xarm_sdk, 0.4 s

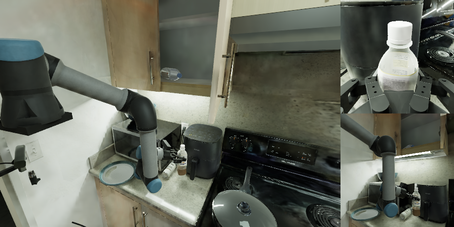R 558 -340 188, 61 -71 -35, -76 -65 0, 57. Camera -307 -546 789, 90 30 -32, 32 -95 0
arm.set_servo_cartesian([557.5, -340.4, 188.4, 179.8, -69.4, -49.5])
arm.set_gripper_position(572)

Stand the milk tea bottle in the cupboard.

arm.set_servo_cartesian([558.6, -340.6, 195.2, 180.0, -69.5, -49.6])
arm.set_gripper_position(173)
